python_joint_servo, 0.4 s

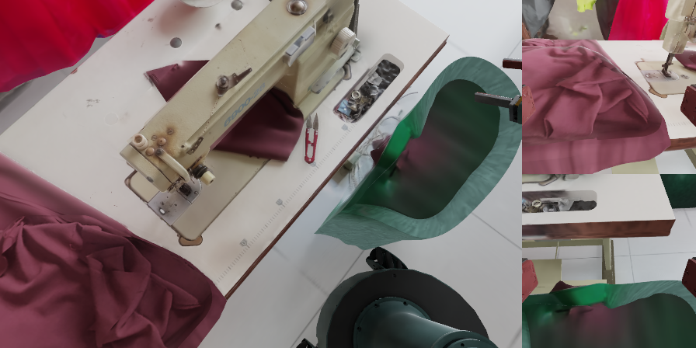R joints 68 -85 70 132 -20 -61 -157, 318 -415 83, 78 0 -63, -2 -100 -3, 86. L joints -43 -107 127 -140 41 23 -5, 386 299 133, 97 -12 -21, -12 -99 3, 86. Camera 412 127 687, 18 -20 -96, -75 -66 0
right.servo_j([1.188, -1.485, 1.221, 2.297, -0.355, -1.061, -2.745])
right.gripper.move(0.086)
left.servo_j([-0.742, -1.869, 2.210, -2.438, 0.721, 0.395, -0.092])
left.gripper.move(0.086)

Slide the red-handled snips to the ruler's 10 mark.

right.servo_j([1.194, -1.489, 1.214, 2.299, -0.361, -1.070, -2.744])
left.servo_j([-0.942, -1.912, 2.256, -2.234, 0.610, 0.523, -0.081])
